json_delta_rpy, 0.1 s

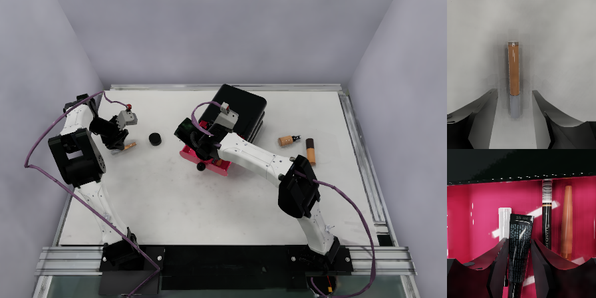R 357 45 161, 72 -18 -67, -44 -87 -24, 23. L 431 418 49, 21 -44 -87, -89 -45 2, 41. Camera -147 7 965, 51 0 -86, 0 -100 0

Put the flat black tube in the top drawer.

{"right": {"grip": 0.00}, "left": {"position": {"x": 0.3, "y": 1.0, "z": -2.5}, "rotation": {"roll": 0.0, "pitch": 0.2, "yaw": 0.0}, "grip": 0.47}}
